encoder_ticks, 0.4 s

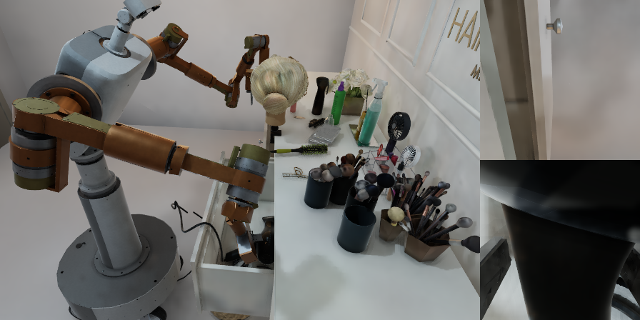R joints 17 73 -34 -83 44 33 103, 429 -133 -253, 23 32 -92, 29 -92 -24, 51. L joints 8 58 -77 -110 -60 140 35, 427 464 68, -1 1 -100, -100 1 1, 84. Camera 459 -862 643, -8 82 -56, 99 10 0
2244,2882,1661,1104,2552,2422,3217,51,2142,2711,1169,796,1363,3645,2446,84

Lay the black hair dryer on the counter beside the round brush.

2272,2886,1642,1087,2573,2409,3182,11,2142,2711,1169,796,1363,3645,2446,84
